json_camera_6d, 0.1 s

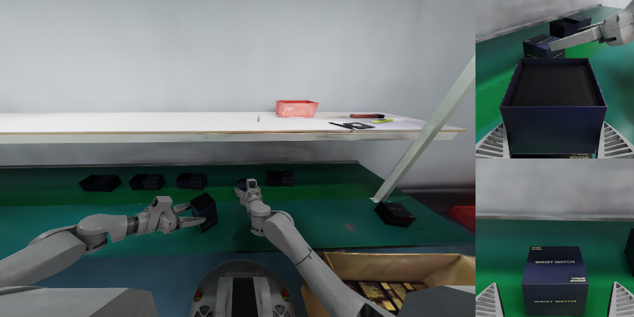R 51 175 774, -7 -7 100, 100 -4 7, 119. L -191 255 627, 64 14 75, 67 37 -64, 97. Base. Camera 636, 0 -87 -50
{"right": {"position": [0.051, 0.175, 0.774], "rotation": [-0.035, -0.997, -0.069, 0.997, -0.039, 0.069], "gripper": 0.119}, "left": {"position": [-0.191, 0.255, 0.627], "rotation": [0.365, -0.920, -0.139, 0.675, 0.365, -0.641], "gripper": 0.097}, "base": [0.000, 0.000, 0.000]}

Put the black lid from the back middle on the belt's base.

{"right": {"position": [0.052, 0.176, 0.779], "rotation": [-0.034, -0.997, -0.069, 0.997, -0.038, 0.064], "gripper": 0.120}, "left": {"position": [-0.191, 0.254, 0.627], "rotation": [0.366, -0.920, -0.139, 0.675, 0.365, -0.642], "gripper": 0.090}, "base": [0.000, 0.000, 0.000]}
